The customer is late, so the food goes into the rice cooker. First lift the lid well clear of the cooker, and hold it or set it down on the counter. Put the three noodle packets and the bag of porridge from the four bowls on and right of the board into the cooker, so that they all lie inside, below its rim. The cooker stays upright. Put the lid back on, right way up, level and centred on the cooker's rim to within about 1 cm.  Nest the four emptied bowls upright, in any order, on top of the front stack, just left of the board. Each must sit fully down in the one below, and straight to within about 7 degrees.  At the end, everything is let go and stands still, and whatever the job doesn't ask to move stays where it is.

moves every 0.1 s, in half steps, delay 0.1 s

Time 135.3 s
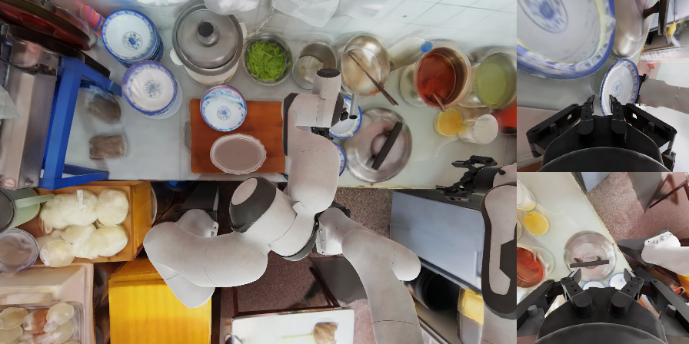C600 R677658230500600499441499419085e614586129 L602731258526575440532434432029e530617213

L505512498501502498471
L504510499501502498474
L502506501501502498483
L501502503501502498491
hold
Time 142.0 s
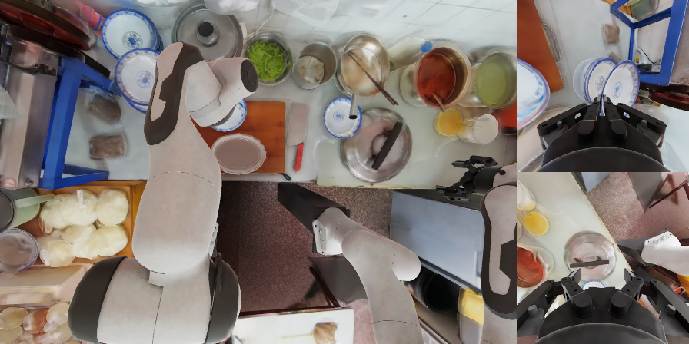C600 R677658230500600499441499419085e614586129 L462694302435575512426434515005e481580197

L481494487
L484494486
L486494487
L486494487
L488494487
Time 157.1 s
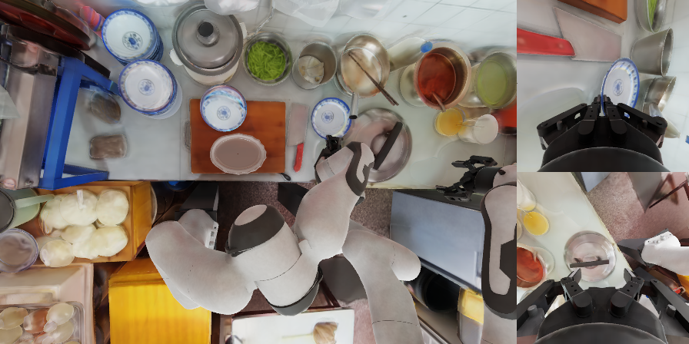C600 R677658230500600499441499419085e614586129 L608728264507576564509435576005e524601197

L380418480502480501495
L383414483502476501495
L382408487504466501495
L383404489503460503495
L384398492503456503495
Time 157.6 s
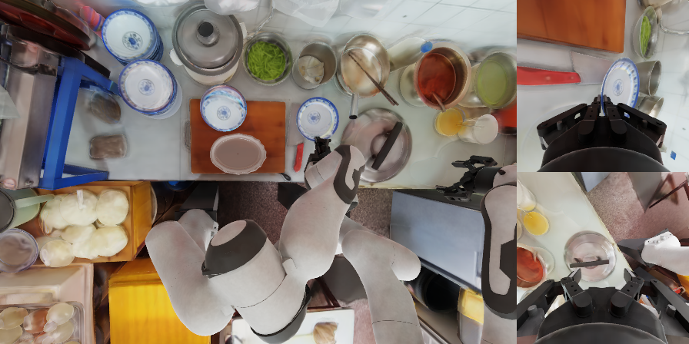C600 R677658230500600499441499419085e614586129 L592719262498576564497436576005e515591193

L387394490503454503495
L388396489503456503495
L386400488502458505495
L382412487501460504495
L377420487501462504495
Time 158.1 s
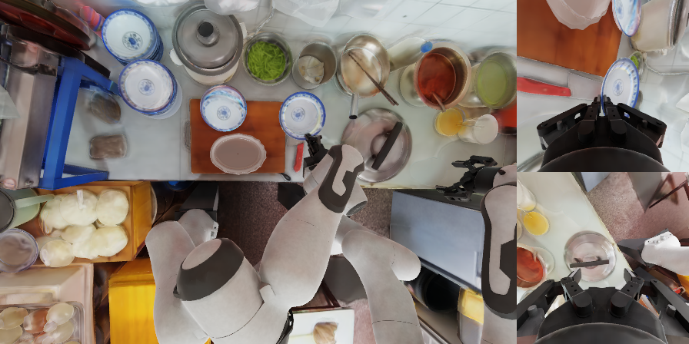C600 R677658230500600499441499419085e614586129 L578705264481576562475435572005e505584188

L377428489501462504495
L372434491499466504495
L369440493499468504495
L369444493499472504495
L367448492499472504495
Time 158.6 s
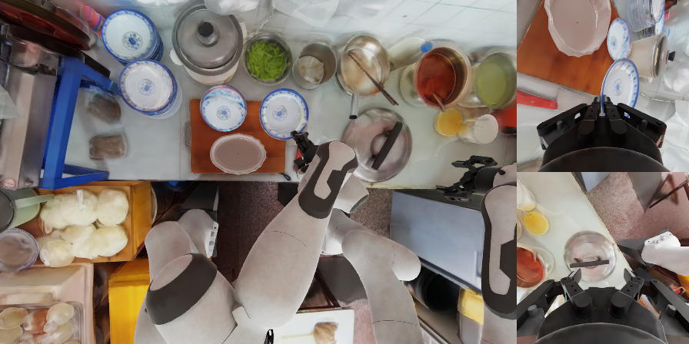C600 R677658230500600499441499419085e614586129 L561697266468576557462435565005e495580185

L368452490499474504495
L369456488499474502495
L369460486499476502495
L367462486499476502495
L370464484497476501495
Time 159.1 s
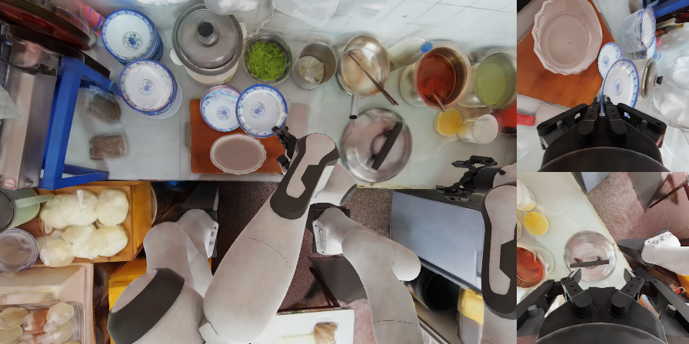C600 R677658230500600499441499419085e614586129 L542693268459575552453434558005e486578182

L370466484497476501495
L372466483497476501495
L372466483497478501495
L375468482497478501495
L374470484497478501495e431496449
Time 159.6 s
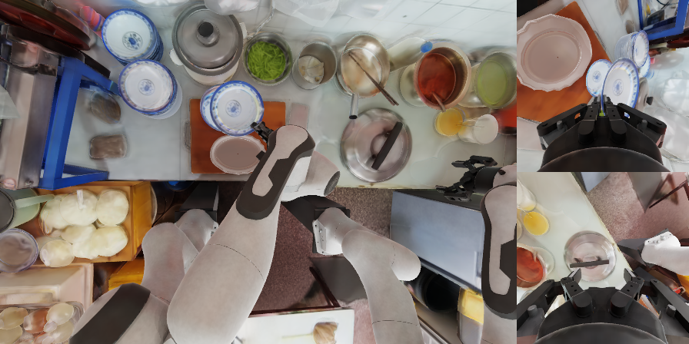C600 R677658230500600499441499419085e614586129 L524690271453576546444434551005e477576178

L376472486497478503495e437496449
L376474491497478503495
L380476492496478505495
L383478495496484505495
L386480501496488505495
